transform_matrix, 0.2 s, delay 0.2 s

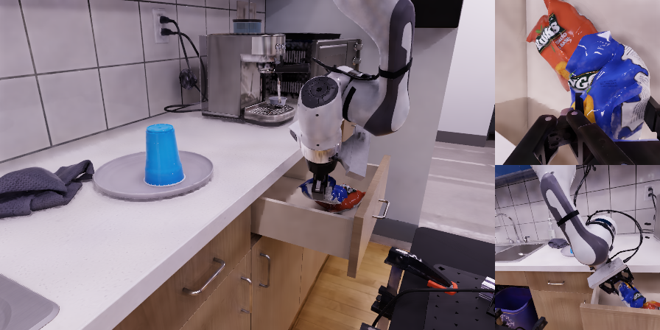R 433 -373 -71, 11 -55 -82, -18 81 -57, 57. Camera 177 443 317, 48 -80 -36, -86 -51 0
matrix: -0.978 -0.175 0.112 0.433 -0.208 0.806 -0.555 -0.373 0.007 -0.566 -0.825 -0.071; gripper: 0.057

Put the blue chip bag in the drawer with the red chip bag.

matrix: -0.981 -0.161 0.104 0.428 -0.192 0.814 -0.549 -0.375 0.003 -0.559 -0.829 -0.093; gripper: 0.076
